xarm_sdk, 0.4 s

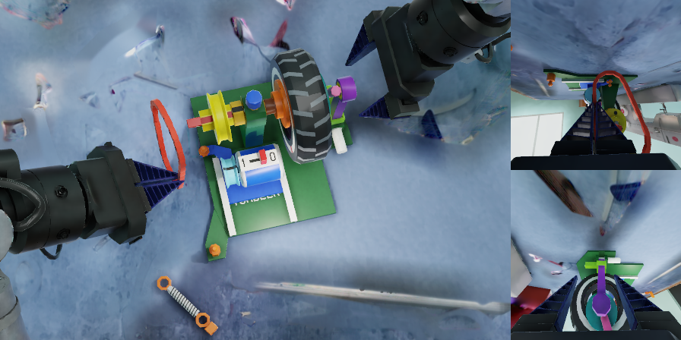R 483 -168 97, -1 32 -95, -98 -21 -6, 74. L 355 82 86, 31 -68 -66, 93 38 5, 6. Camera 155 -2 858, 27 -3 -96, -1 -100 3
right.set_servo_cartesian([483.0, -168.2, 97.1, -176.2, 18.3, -76.8])
right.set_gripper_position(605)
left.set_servo_cartesian([354.5, 82.3, 85.8, 175.9, 48.3, 109.1])
left.set_gripper_position(51)

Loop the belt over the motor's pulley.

right.set_servo_cartesian([483.1, -168.2, 97.1, -176.1, 18.2, -76.9])
right.set_gripper_position(611)
left.set_servo_cartesian([353.4, 64.3, 92.8, 207.1, 48.8, 140.3])
left.set_gripper_position(0)
